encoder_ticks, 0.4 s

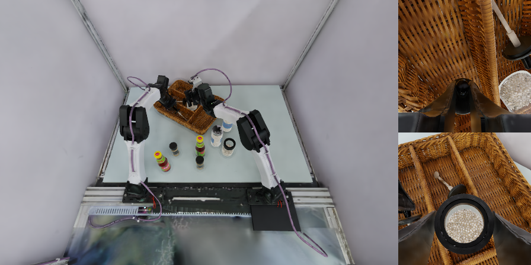R joints 35 135 105 11 -1 0, 546 81 131, 77 55 -32, 58 -81 -1, 65. L joints -9 133 112 -46 1 -53, 517 195 58, 39 -9 -92, 63 -70 34, 14. Camera -119 10 848, 50 3 -87, 1 -100 -2
2448,3584,3243,2170,2041,2053,65,1948,3561,3320,1527,2063,1445,14

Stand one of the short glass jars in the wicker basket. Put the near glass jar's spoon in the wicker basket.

2445,3612,3216,2217,2044,2051,24,1948,3561,3320,1527,2063,1445,1
